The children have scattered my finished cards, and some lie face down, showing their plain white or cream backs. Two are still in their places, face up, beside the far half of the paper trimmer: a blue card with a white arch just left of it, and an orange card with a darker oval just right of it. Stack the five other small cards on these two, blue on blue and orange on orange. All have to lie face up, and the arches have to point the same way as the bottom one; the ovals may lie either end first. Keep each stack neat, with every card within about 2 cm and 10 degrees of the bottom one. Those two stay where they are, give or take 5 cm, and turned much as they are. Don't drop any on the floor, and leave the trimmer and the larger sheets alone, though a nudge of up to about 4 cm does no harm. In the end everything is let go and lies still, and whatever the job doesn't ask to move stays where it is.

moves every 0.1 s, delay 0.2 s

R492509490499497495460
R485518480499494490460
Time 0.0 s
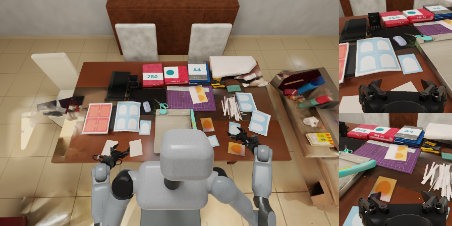C561 R615806387469558575592499539090e615767241 L417809356521560577597499474089e420763213

R484518480498494492460
R484523488498495493460e506485492
R482528496498494491460e510485499
R478532496497493491463
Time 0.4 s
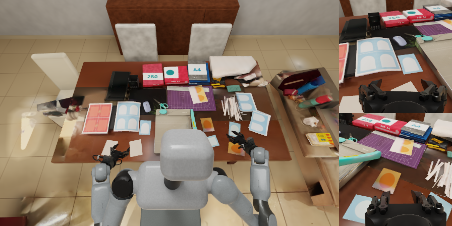C561 R611811382471562573589491544050e615765237 L417809356521560577597499474089e420763213

R478529501498492491479
R477530503498492491494
R478527505498493491500
R478526508498492492500
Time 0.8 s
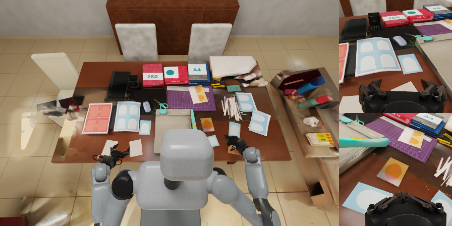C561 R604824382473568568582480553000e619761239 L417809356521560577597499474089e420763213

R477526510498491491500
R479524511499492491500
R478523513499492492500
R477524515498492492500e515498537
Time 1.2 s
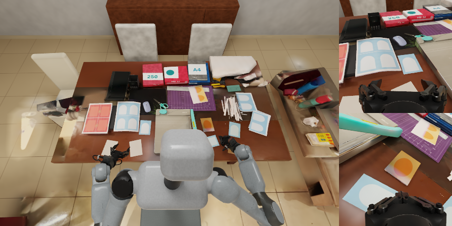C561 R596835385475573563573471562000e624760247 L417809356521560577597499474089e420763213

R479521516498492492500e513499538
R478517519498491491500
R479513522499492492500
R479508523500493494500
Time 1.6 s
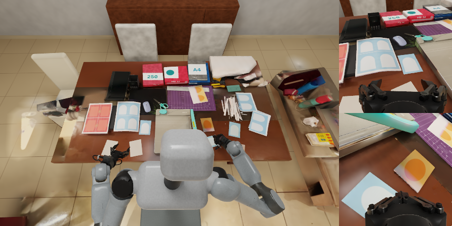C561 R588844389477578559564467569000e628760258 L417809356521560577597499474089e420763213

R486505516499495496500
R493508508e486522504
R499512502e481525492
R497514499
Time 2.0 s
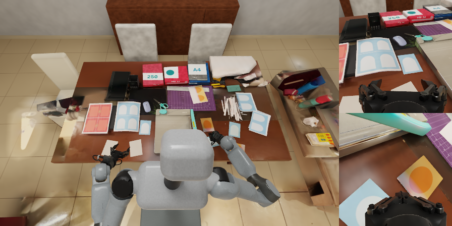C561 R581849396479581555554463576000e629764270 L417809356521560577597499474089e420763213

R498510498
R499508498e487514493
R499507499e484517492
R498507499
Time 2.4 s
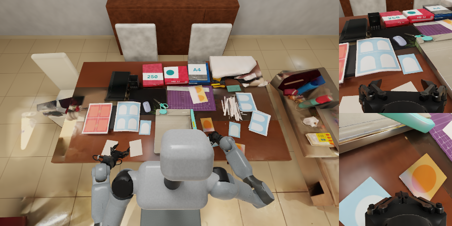C561 R581853396479581554553463576000e624771269 L417809356521560577597499474089e420763213

R499507500
R500507500e487512495
R499506500e485515494
R498505501
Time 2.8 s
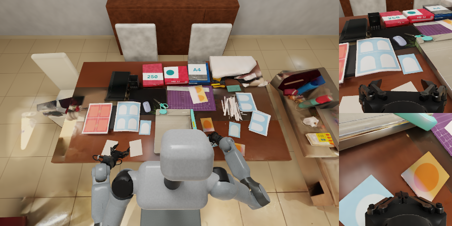C561 R582856396479581554553463576000e619775267 L417809356521560577597499474089e420763213

R499505499
R500504498
R500504497
R500505497e496503497
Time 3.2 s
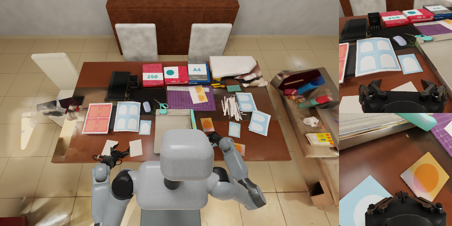C561 R581856397479580555553462576000e616779266 L417809356521560577597499474089e420763213

R500504497e496503497
R500504497
R500504497
R500505497
R500504497
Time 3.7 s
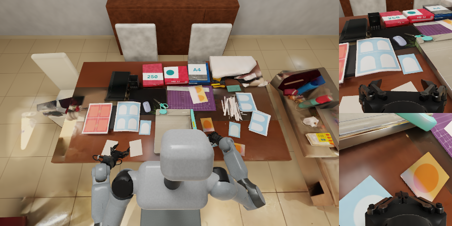C561 R581856397479580555553462576000e615779266 L417809356521560577597499474089e420763213

R500504497
R500504497
R500504497
R500504497
R500503492494501497500
R501503487488501495500
R501502483491499497500
R502502482497499499500e492505486
R504503474e487506471
R503502469
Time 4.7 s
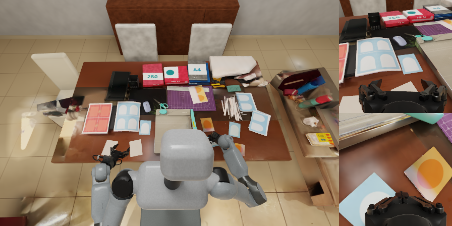C561 R582856393483586547552467579000e617778268 L417809356521560577597499474089e420763213

R505503465
R506503465
R506503465e493492466
R506503465e491492466
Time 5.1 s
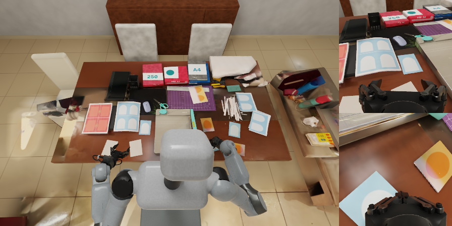C561 R584856382482586548552467579000e614777257 L417809356521560577597499474089e420763213

R506503465
R507504464
R507504464
R507504463
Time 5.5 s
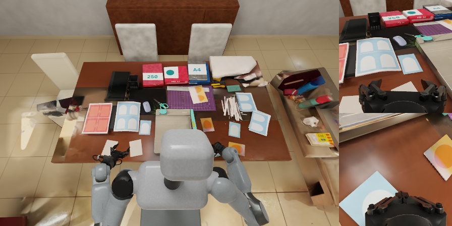C561 R586856371482586548552467579000e612774245 L417809356521560577597499474089e420763213

R505504471
R504503480
R502497489
R500490495e497499496
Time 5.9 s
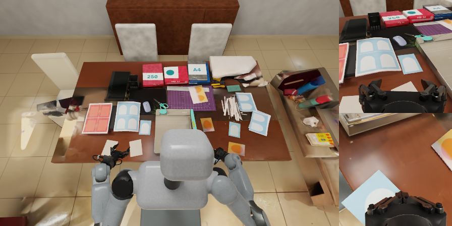C561 R588855361482586548552467578000e610768236 L417809356521560577597499474089e420763213

R500485492506496497514e490491479
R502481489514493494512
R502490474514493493534
R502494470514493493527
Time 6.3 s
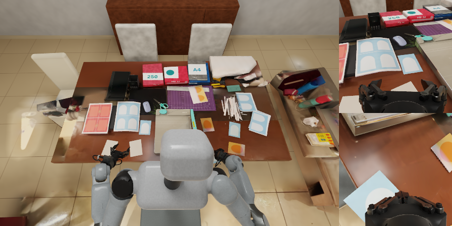C561 R588851358483584552548461579006e607765230 L417809356521560577597499474089e420763213

R502497469513493493518
R504499469513494492505
R504500469513495491500
R502502468513495491500
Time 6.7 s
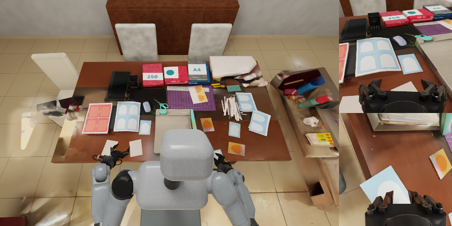C561 R588849350485574565535442574035e600755216 L417809356521560577597499474089e420763213

R501502469513495491500
R502504469513496491500
R501504480507498495500
R501504483506499495500
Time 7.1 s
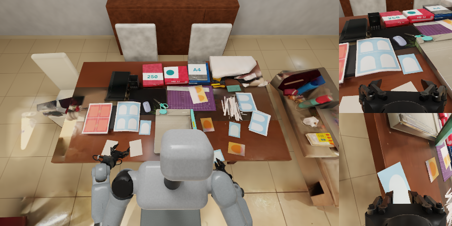C561 R590848339489559580517422560036e590745206 L417809356521560577597499474089e420763213

R501498487509497493500e499494497
R500503482507498494500e501493498
R500502489504498497500
R500502493504499497500
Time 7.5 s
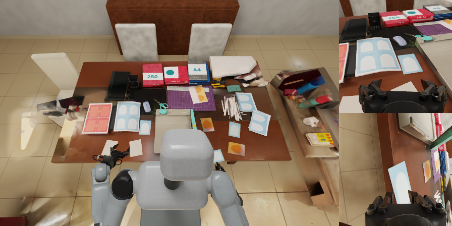C561 R591848332492551586508414551036e586743203 L417809356521560577597499474089e420763213

R500500494505499496500
R500502494505499497500e503501502
R500501495505499497500e506501503
R500501495504498496500
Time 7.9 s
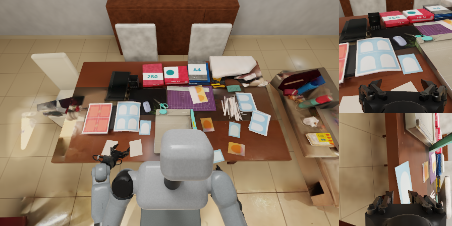C561 R591849328493547588503412547036e586742203 L417809356521560577597499474089e420763213

R499501496504499497500
R500500498504499498500
hold
R500498503
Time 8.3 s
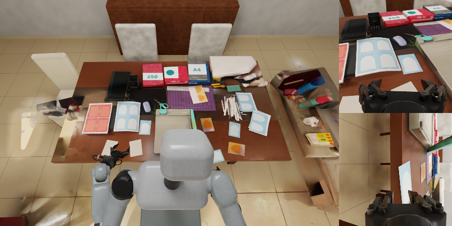C561 R591850326493542590498409542036e587743204 L417809356521560577597499474089e420763213

R500497504
R500497504
R500497503
R500498502
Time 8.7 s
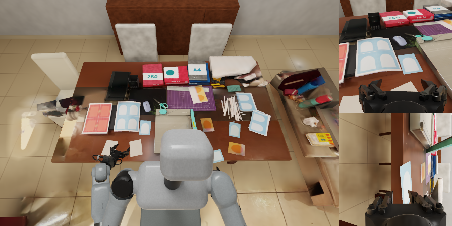C561 R591851325493541591497409541036e586744204 L417809356521560577597499474089e420763213

hold
hold
hold
hold
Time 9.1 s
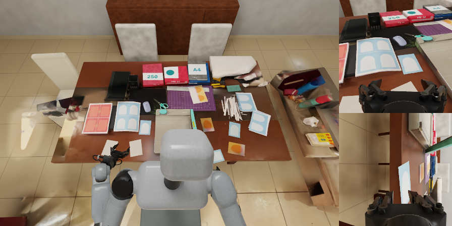C561 R591850326493540591497409540036e586744204 L417809356521560577597499474089e420763213

R485500500
R470500500
R466500499
R481508508e505509505
R493517517e513519513
R495515525
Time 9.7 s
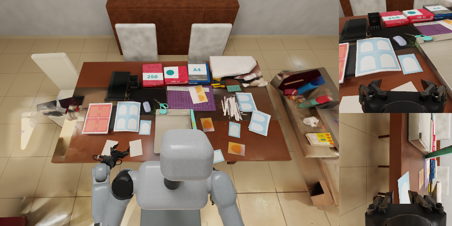C561 R582851326493540591497408540036e584745203 L417809356521560577597499474089e420763213

R496509527
R497503522
R498502516
R498499508500500500473
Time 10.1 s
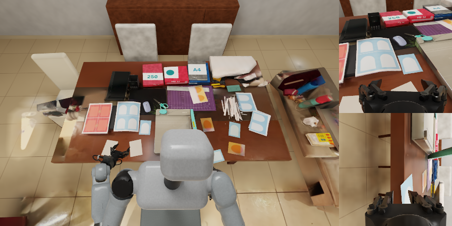C561 R581855335493540591497409540036e587752207 L417809356521560577597499474089e420763213

R499497503500501500474
R500491500499501500472
R500486498499500500487e508486497
R501475499500500499495e511478495
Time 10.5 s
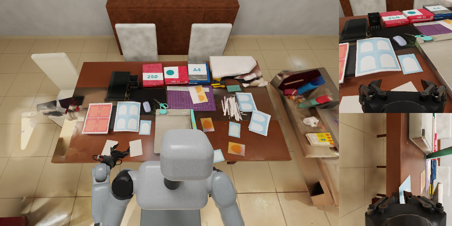C561 R580854339493540591497408540010e587753208 L417809356521560577597499474089e420763213

R500469499
R499465506
R500465511
R500468520
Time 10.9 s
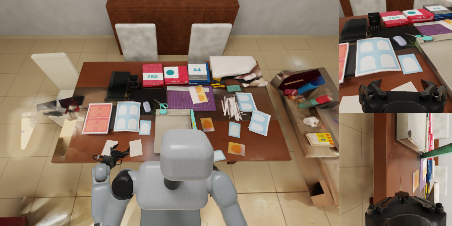C561 R580845339494540592497408540001e590747207 L417809356521560577597499474089e420763213

R499473525
R499484517
R499493507
hold
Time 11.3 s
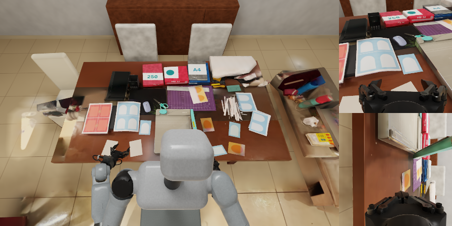C561 R580833347494540591497409540002e592743206 L417809356521560577597499474089e420763213

hold
R504488508500499508500 L507496503503500495460
R506475516501498517500 L514493506506500491460
R508467520502497518500 L517493506508500489465e505498496
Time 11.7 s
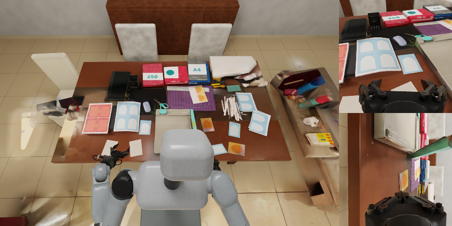C561 R580831349492540591499408540002e593743207 L417808356522560577597498474084e420763212

R506469518501497517500 L517493506508500488485e501494496
R503469518501496517500 L516496504506500488495
R501468518500495518500 L516495505506500489500
R499468518499495518500 L517494506506501488500e501502501
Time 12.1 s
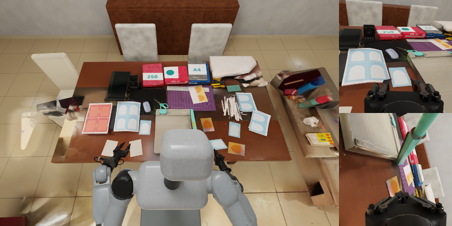C561 R582819356480534592523410538002e600740210 L425805359531547583595486473046e423763212

R497469518499495517500 L517493507507502488500e497501502
R494469517499495517500 L516495506506502489500
R493469517498494517500 L517494506506502488500
R491470516497494517500 L517493506506502488500
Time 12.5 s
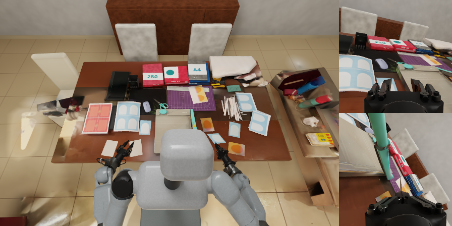C561 R581806364466526590545420540002e609737216 L432802361539533586591473469045e424765212

R489470516497494517500 L517494506506502488500e497505504
R486471515496493517500 L517493506506502488500e494504505
R486471516496492517500 L517495506505503488500
R484472515496492516500 L517494506506503488500
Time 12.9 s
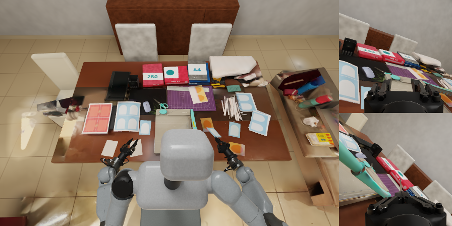C561 R578794370455519587560434545002e618734222 L439798364545519587585463464045e425767214

R483473515495492516500e516498523 L517493507506503488500
R480473514494492516500e514502522 L517494507506504488500e493509510
R482471516495492516500 L517493507506504488500e490509511
R479472515495491516500 L517495506505505489500
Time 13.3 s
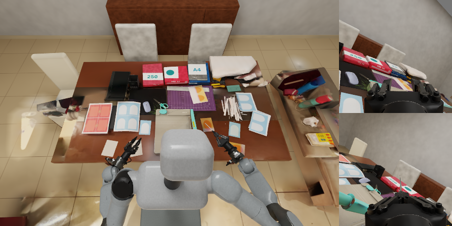C561 R571781376441510580570457557002e627731234 L447795367552502586575451456045e425772218

R478473514494491515500e513504527 L518494506505505488500
R475474513493490514500e511506527 L517493506505505488500
R475473514493491515500 L517493506505505489500
R472476513493490515500 L517493507505505489500e495513516
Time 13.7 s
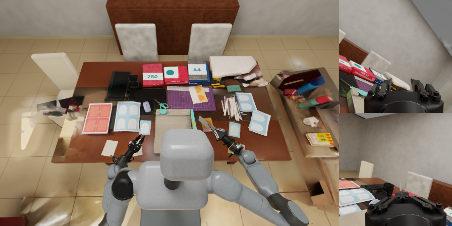C561 R563769382431501573571480568002e633731244 L455791369557486581563443447045e423777223

R470479511492489514500 L517493507505505488500e494513518
R469482510492489513500 L518495506505506489500
R467482509492489513500 L517494506505507489500
R465485508491488512500 L516493507505507489500
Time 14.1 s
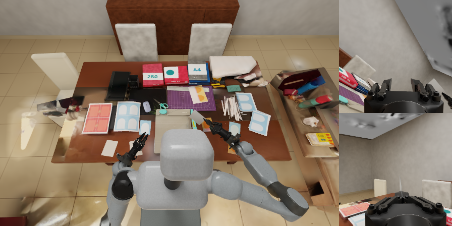C561 R552759387423492563563503577002e639730258 L463787371559471575548438438045e423782229

R464486507491487512500 L517494507505507490500
R462490505491487511500 L517494507505507490500
R460495504490486510500 L517494507505507489500e498513524
R459499501489486510500 L517494507504507489500e496512525
